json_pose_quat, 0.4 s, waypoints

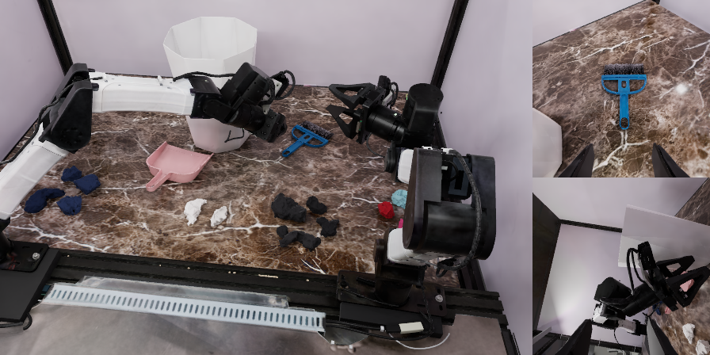R 274 -266 269, 53 85 6, 14 -1 -99, 49. L 369 -137 123, 64 -43 -63, -57 -82 -1, 50. Camera -486 -221 767, 72 9 -69, 12 -99 0
{"right": {"position": [0.274, -0.266, 0.269], "rotation": [0.687, -0.669, 0.145, -0.245], "gripper": 0.049}, "left": {"position": [0.369, -0.137, 0.123], "rotation": [0.122, 0.862, -0.273, 0.410], "gripper": 0.050}}

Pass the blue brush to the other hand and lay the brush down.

{"done": true}
